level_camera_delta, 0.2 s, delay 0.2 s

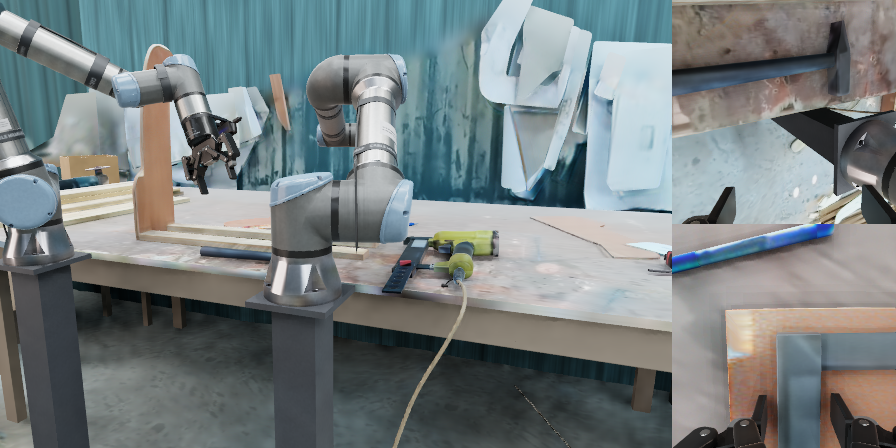R 131 299 1696, 0 100 -1, -99 0 -13, 49. L -267 139 1123, 34 89 -30, 82 -43 -37, 88. Camera 328, 0 20 98, 100 0 0

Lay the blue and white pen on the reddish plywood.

R503454494500508500501 L500500500500500500500
